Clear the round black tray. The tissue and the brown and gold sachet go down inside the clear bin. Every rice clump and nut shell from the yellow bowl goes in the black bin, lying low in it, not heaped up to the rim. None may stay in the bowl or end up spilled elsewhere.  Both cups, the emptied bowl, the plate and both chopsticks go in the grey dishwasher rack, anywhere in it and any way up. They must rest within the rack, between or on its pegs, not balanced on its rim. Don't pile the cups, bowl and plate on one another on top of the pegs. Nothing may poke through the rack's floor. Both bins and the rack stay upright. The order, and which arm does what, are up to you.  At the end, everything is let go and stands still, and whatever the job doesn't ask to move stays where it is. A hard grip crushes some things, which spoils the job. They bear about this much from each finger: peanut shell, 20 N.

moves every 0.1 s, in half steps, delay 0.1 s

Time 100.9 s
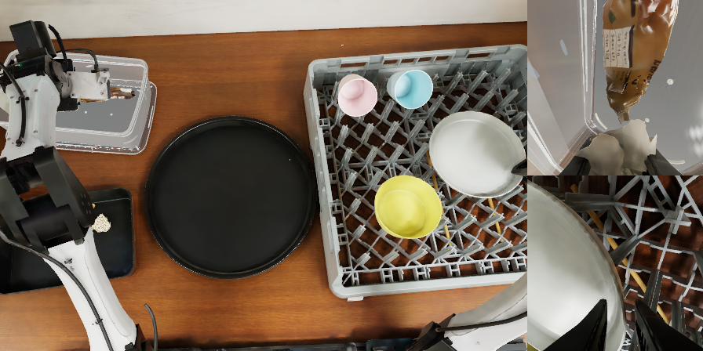C569 R619697327468592522578538451022 L389706380473586543508547412032

R496498499 L504518507494488501490
R495498497 L504516509494488501490
R496496499 L503516512497488503490
R496494501 L504514509497490503490
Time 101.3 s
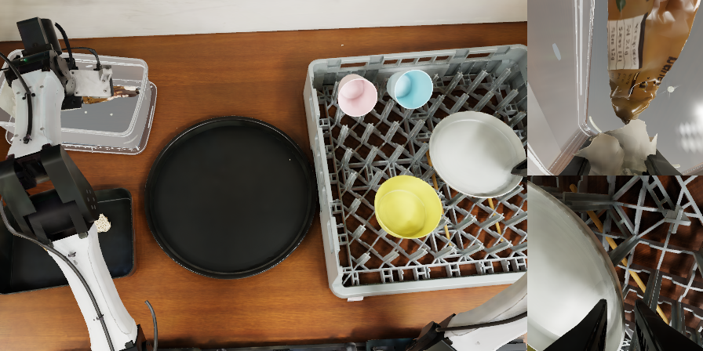C569 R619697327468592521578538450022 L389708381471587539512544411032

R498494500 L505510505499494502490
R498494500 L505506503
L505504503
L505504503
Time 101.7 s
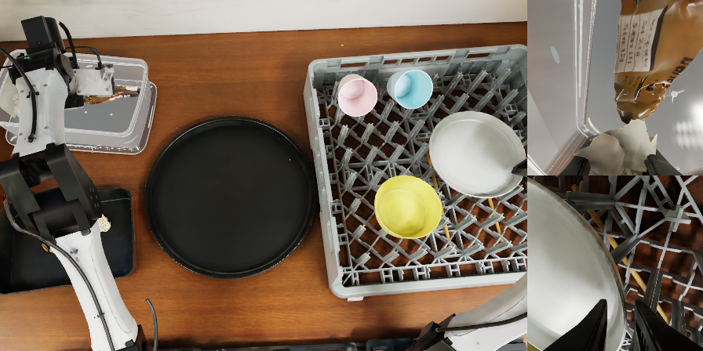C569 R619696327468592522578539451022 L389709381470587538513543411032

L507504503
L505504503
L504506501
L502506500
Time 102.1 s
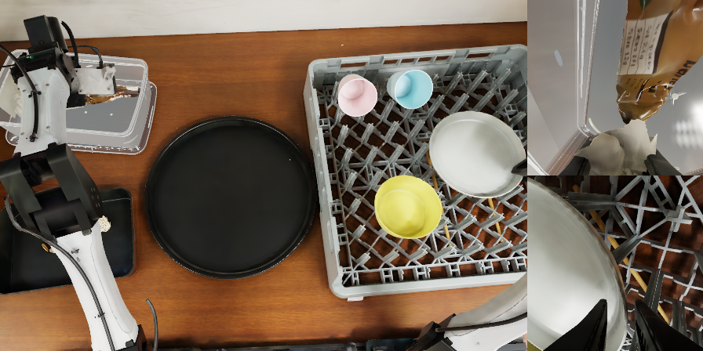C569 R619696327468592522578539451022 L390709382469587538513544411032

L500506498
L499506496
L501508496
L501506498
L501508496
L501506496
L501506496
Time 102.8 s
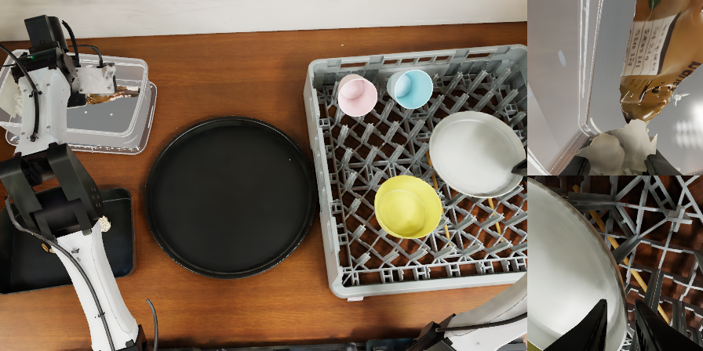C569 R619696327468592522578539451022 L389709382469587538514544411032

L501504498
hold
hold
L500502500500500498540
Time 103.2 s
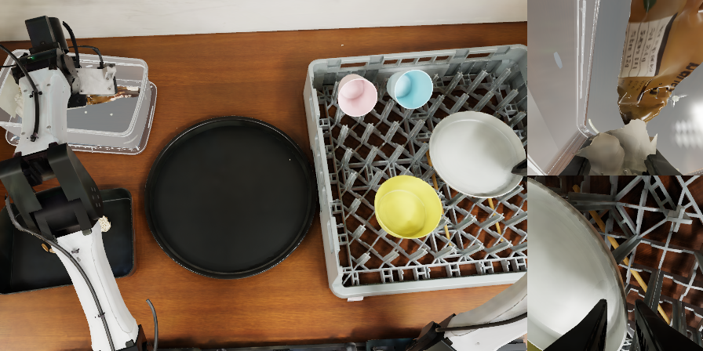C569 R619696327468592522578539451022 L389709382469587538514544411032

L500502500500500498540
L500502500500500498533
L498498500500500500510
L498494500
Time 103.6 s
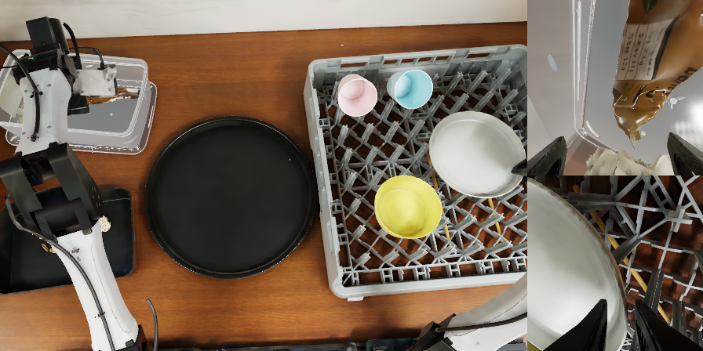C569 R619696327468592522578539451022 L390710382469587537514543411079

L498494500
L498494500
L498494500
R510480500 L500466498
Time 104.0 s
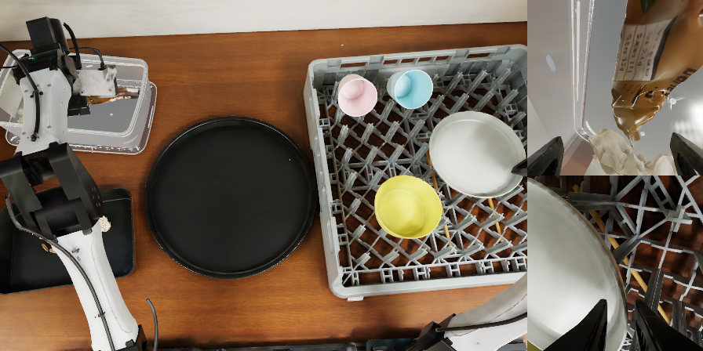C569 R619696327468592522578539451022 L390710382469587537514543411079

R518460500 L501440496
R535428500 L506396488
R545414498507500494500 L505360487511498504500
R536412494514498489540 L514338464513498503514
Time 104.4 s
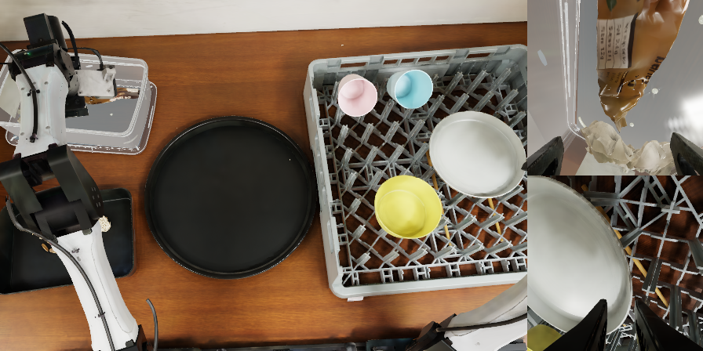C569 R621684325468592523577539450022 L391707376471591529515535407079

R522450499510498491540 L509346484520500506514
R507440496516496488540 L516338470522500507506
R504448499514496489532 L514394472513500503500
R506454499514498491520 L511438477507500503500
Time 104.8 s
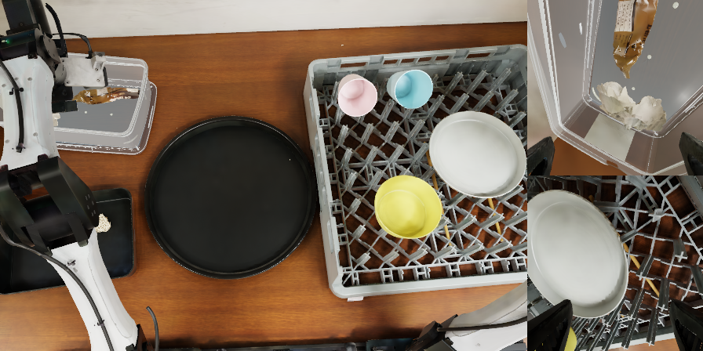C569 R623677324472592527579538451088 L392687372469588536514541410093

R507472503509498494505 L508466492
R509488502 L506476492
R507492503 L505468497
R507492504 L506464499506500501500
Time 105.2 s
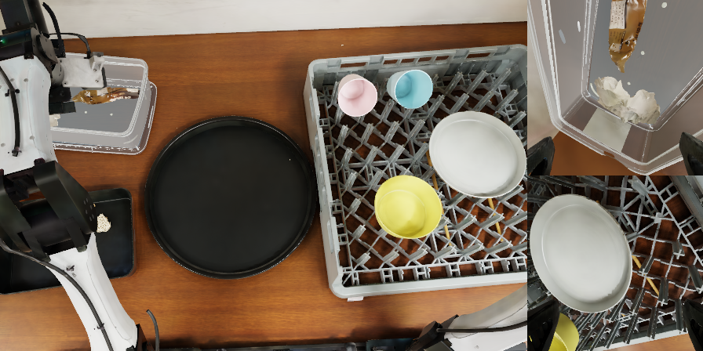C569 R623674324473592529579538453093 L393688371470589535515540410093

R507494503 L506464501507500503500
R504496501 L504468501507500503500
L502476501
L498490500
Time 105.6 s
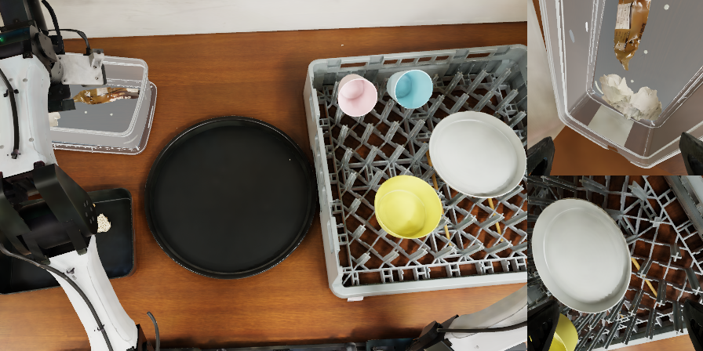C569 R624673324474592530580538454093 L394683371469587538514544411093

L498504500
L498508500
L498508500
L498508500
L498508500
L498508500
L498508500
L498508500
L498508500
L498508500
L500508500
L500508500
L500508500
L500508500
L500508500
L500508500
L500508500
L500508500
L500508500
L500508500
L500506500
L500504500
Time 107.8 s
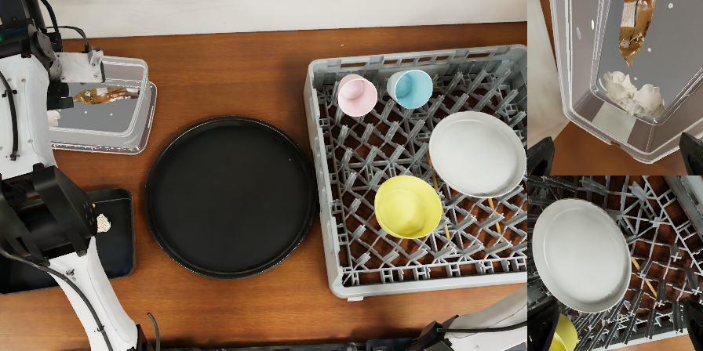C569 R624673324474592530580538454093 L394683371469587538514544411093

hold
hold
hold
hold
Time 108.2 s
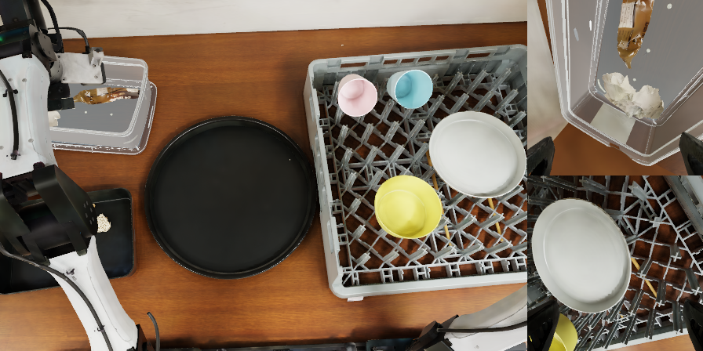C569 R624673324474592530580538454093 L394683371469587538514544411093

done
